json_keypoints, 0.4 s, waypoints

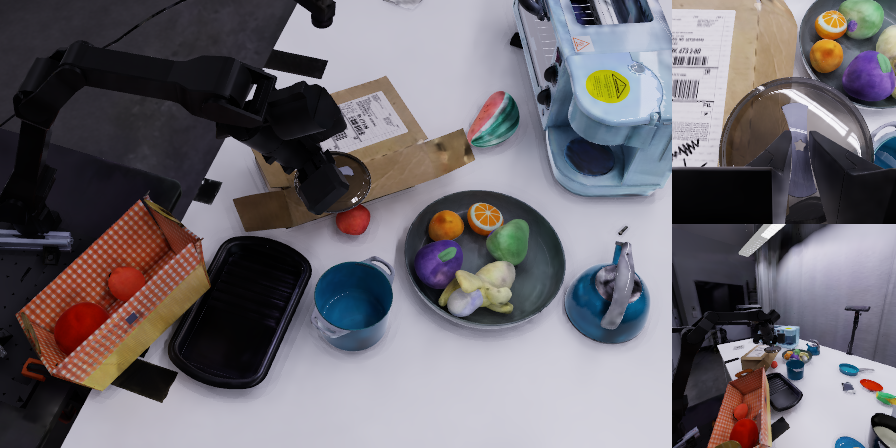R 480 124 184, 45 38 -81, 69 -72 4, 9. Camera 732 -580 1144, -18 53 -83, 94 33 0
{"arm": {"points": [426.2, 77.5, 281.2, 470.0, 134.1, 183.8, 490.1, 113.1, 185.0]}}

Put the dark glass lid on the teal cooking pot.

{"arm": {"points": [468.0, 8.0, 258.7, 534.7, 38.4, 163.2, 540.1, 19.1, 162.9]}}
